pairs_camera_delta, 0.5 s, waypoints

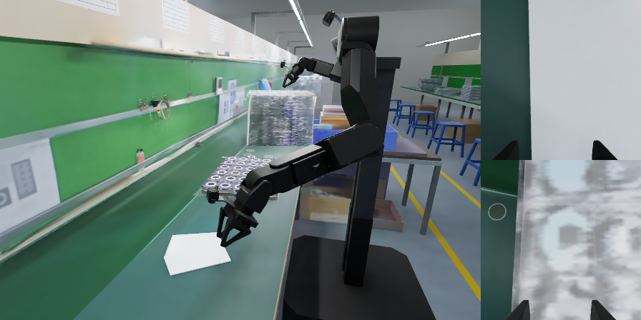R 271 -458 1743, -61 74 27, 5 -31 95, 34. L -44 200 724, -55 83 8, -31 -29 91, 40. Camera 472, 0 -95 -31

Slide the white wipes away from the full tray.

R: position x=+21 y=+2 z=+34 rotation rx=-0.5 ry=+0.8 rz=-1.9 grip=+1 | L: position x=-1 y=+38 z=-8 rotation rx=+0.2 ry=-0.6 rz=-1.3 grip=+1
